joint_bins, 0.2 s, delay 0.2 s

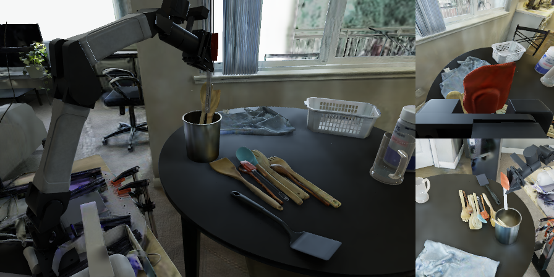R joints 9 118 134 -43 8 -1, 558 59 332, 89 -1 -45, 3 -100 9, 20. Camera 4 -559 498, 59 67 -45, 74 -67 -1

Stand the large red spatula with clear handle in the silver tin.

127 132 130 130 127 130 0
